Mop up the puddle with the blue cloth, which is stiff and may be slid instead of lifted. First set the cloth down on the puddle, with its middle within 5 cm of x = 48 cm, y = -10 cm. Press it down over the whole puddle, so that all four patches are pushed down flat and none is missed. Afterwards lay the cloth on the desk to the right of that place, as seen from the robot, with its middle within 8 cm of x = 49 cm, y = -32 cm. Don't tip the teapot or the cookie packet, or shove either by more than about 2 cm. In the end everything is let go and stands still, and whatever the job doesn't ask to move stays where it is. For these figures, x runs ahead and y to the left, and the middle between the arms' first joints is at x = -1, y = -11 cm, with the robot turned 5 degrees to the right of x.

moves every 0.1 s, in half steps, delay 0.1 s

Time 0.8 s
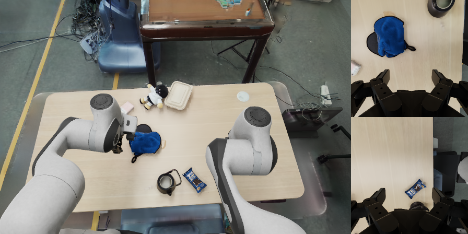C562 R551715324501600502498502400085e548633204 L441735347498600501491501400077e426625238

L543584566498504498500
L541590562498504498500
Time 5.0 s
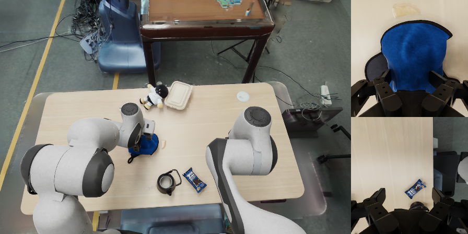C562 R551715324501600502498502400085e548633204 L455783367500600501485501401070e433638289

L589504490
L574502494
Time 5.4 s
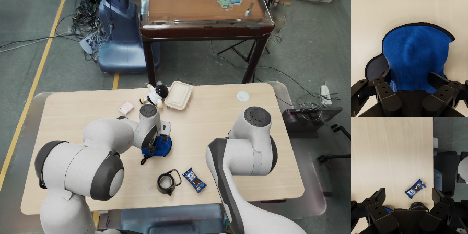C562 R551715324501600502498502400085e548633204 L472783366500600500485500401070e439639290

L526504497
L510484499
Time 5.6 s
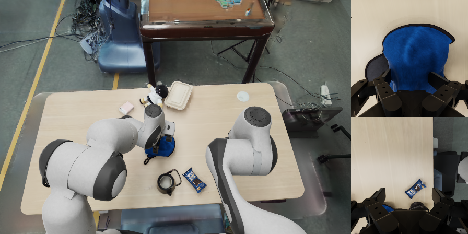C562 R551715324501600502498502400085e548633204 L476783366500600500485500401070e441640290

L502464498
L500468498
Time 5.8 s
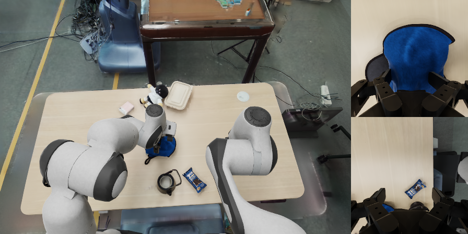C562 R551715324501600502498502400085e548633204 L477782366500600500485500401070e441639289

L500488496
L500508496
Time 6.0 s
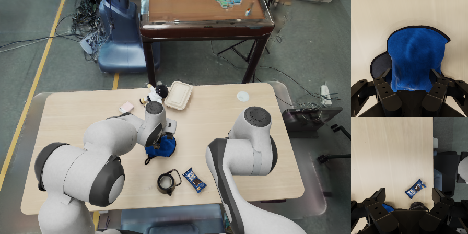C562 R551715324501600502498502400085e548633204 L477778366499600500486500401070e440638287

L502504498
hold
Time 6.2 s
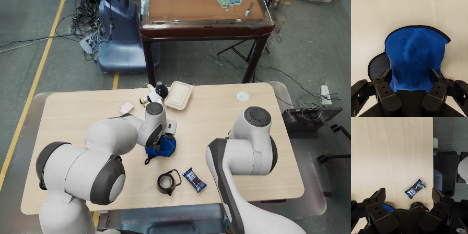C562 R551715324501600502498502400085e548633204 L477779365500600500486500401070e440638288

hold
hold
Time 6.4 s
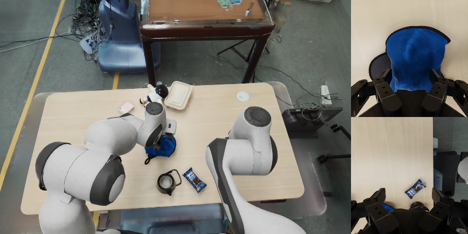C562 R551715324501600502498502400085e548633204 L477779366500600500486500401070e440638288

hold
hold
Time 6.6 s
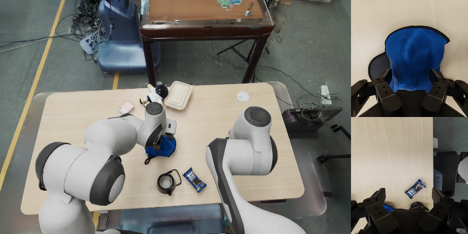C562 R551715324501600502498502400085e548633204 L477779365500600500486500401070e440638288

hold
L492514498
L484530497
L486534499
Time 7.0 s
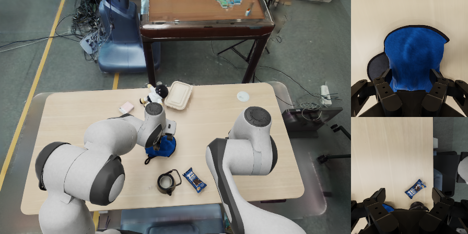C562 R551715324501600502498502400085e548633204 L476780365500600500486500401070e440638288

L494530500
L496522502
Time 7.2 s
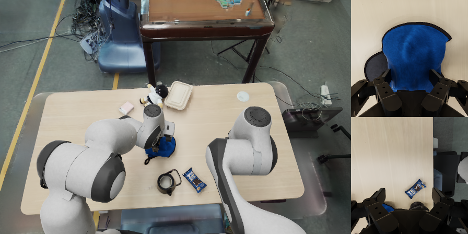C562 R551715324501600502498502400085e548633204 L475782365500600500486500401070e440639289

L498520502
L498518502
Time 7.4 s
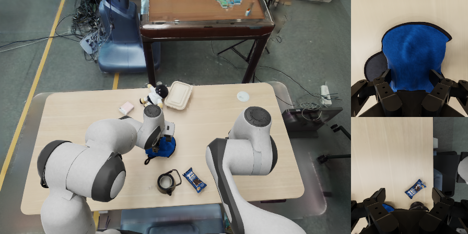C562 R551715324501600502498502400085e548633204 L475783365500600500486500401070e440639290

L498518502
L510512502
L522506505
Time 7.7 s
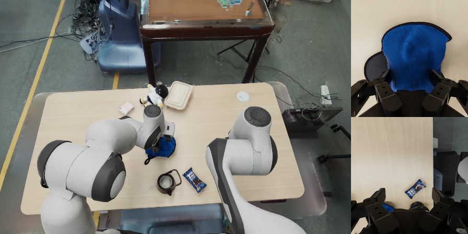C562 R551715324501600502498502400085e548633204 L476783365500600500486500401070e440639290

L554506509
L578510508
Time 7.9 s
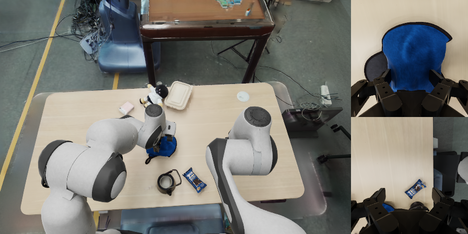C562 R551715324501600502498502400085e548633204 L478782365500600500485500401070e441640290

L600512509
L603510513
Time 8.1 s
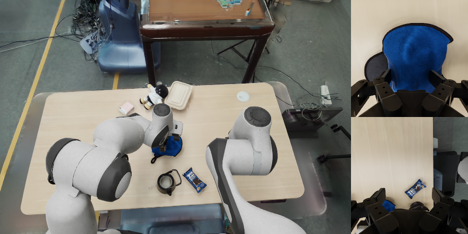C562 R551715324501600502498502400085e548633204 L487783366500600500485500401070e444642291

L605508515
L605506515
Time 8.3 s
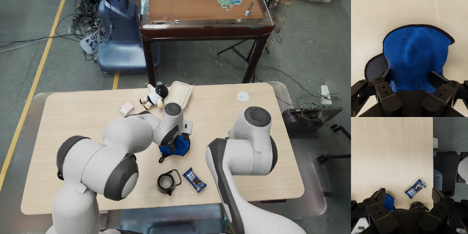C562 R551715324501600502498502400085e548633204 L499783367500600500485500401070e449645293

L605504515
L605504517
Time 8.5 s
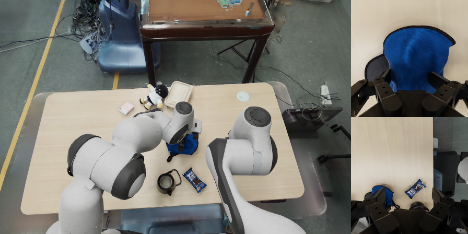C562 R551715324501600502498502400085e548633204 L510783368500600500485500401070e453648295

L593506517
L581506514
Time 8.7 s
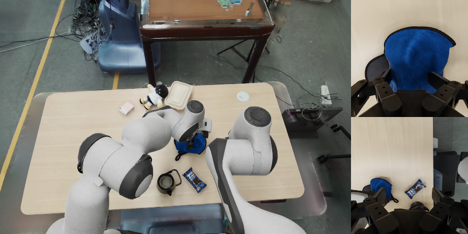C562 R551715324501600502498502400085e548633204 L521783370500600500485500401070e458652297

L554506511
L536504508
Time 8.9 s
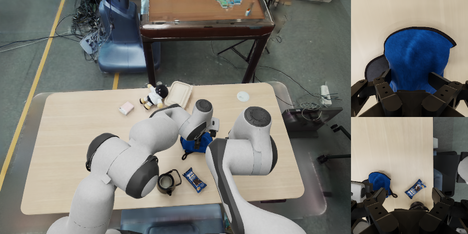C562 R551715324501600502498502400085e548633204 L529783371500600500485500401070e461656298

L512504505
L504504502
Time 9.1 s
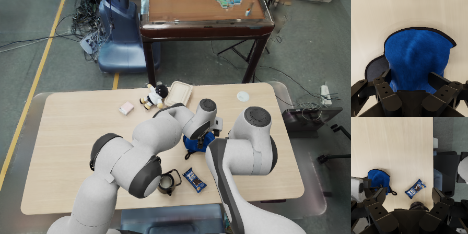C562 R551715324501600502498502400085e548633204 L531783371500600500485500401070e463657298

L500504500
L500504502
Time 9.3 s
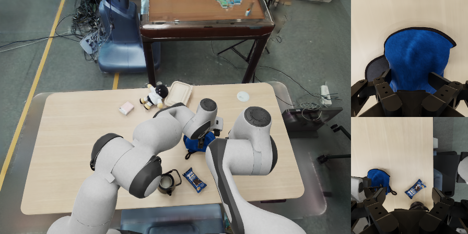C562 R551715324501600502498502400085e548633204 L532783371500600500485500401070e463658298

L500504502
L500504500
